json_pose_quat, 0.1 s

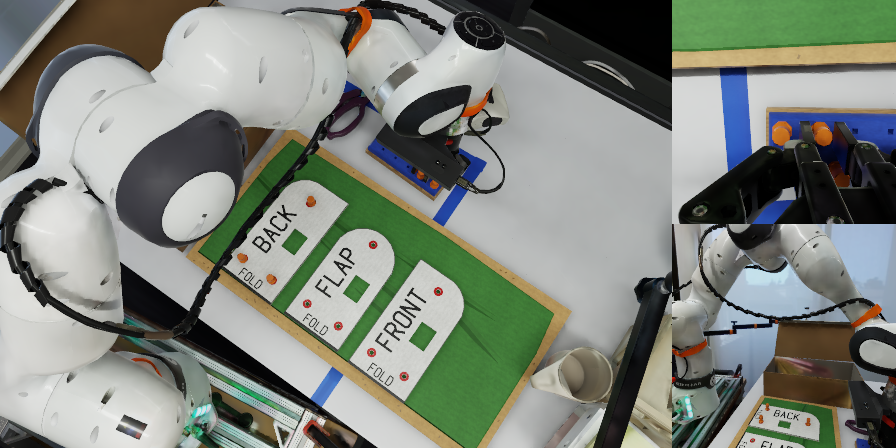R 530 -214 49, -21 4 -98, 20 98 0, 21. Camera 142 -297 1051, 22 17 -96, 45 -89 -5
{"arm": {"position": [0.530, -0.214, 0.049], "rotation": [0.107, -0.098, -0.989, -0.009], "gripper": 0.021}}

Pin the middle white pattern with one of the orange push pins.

{"arm": {"position": [0.533, -0.215, 0.050], "rotation": [0.106, -0.095, -0.990, -0.010]}}
